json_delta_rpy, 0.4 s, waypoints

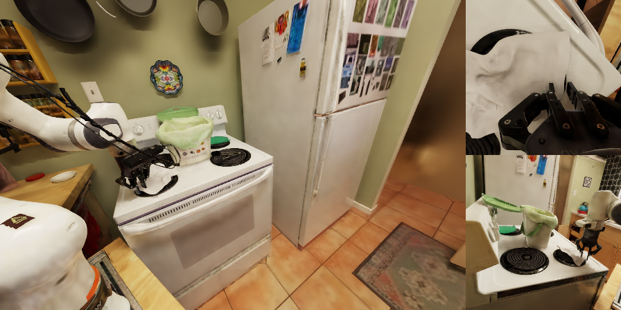R 269 231 31, -1 0 -100, -97 -24 1, 29. Camera 83 -403 392, 73 54 -43, 56 -82 -9

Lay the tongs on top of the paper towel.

{"arm": {"position": {"x": 6.2, "y": -4.5, "z": 61.6}, "rotation": {"roll": 0.3, "pitch": 0.2, "yaw": -7.1}}}
